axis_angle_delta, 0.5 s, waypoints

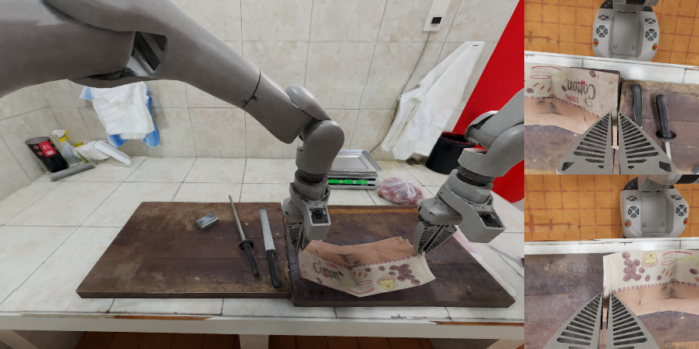R 432 -409 163, 6 0 -100, 6 100 0, 8. L 440 -75 165, 6 1 -100, -8 100 0, 8. Base. Camera 54 28 643, 84 0 -54, 0 -100 0

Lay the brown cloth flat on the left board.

right position: 1.3 19.2 4.8; rotation: -0.36 -0.93 0.00 0.4; gripper: 0.0
left position: 1.2 19.4 4.6; rotation: -0.23 -0.64 0.73 0.1; gripper: 0.0
base: 0.0 0.0 0.0
